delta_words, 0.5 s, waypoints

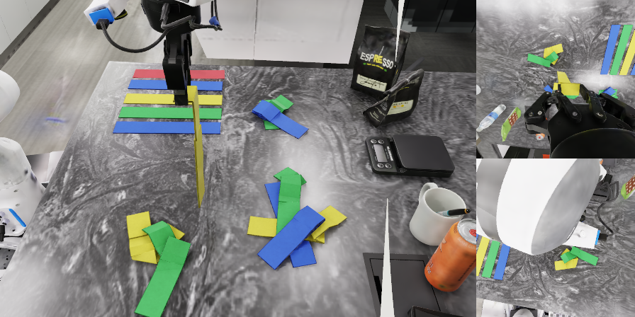R -88 382 555, 0 100 0, 1 0 100, 50. Camera 711, 1 70 72, 100 -1 0

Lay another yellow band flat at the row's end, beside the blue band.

R right 93 down 17 away 141 tipaway 0 close 40
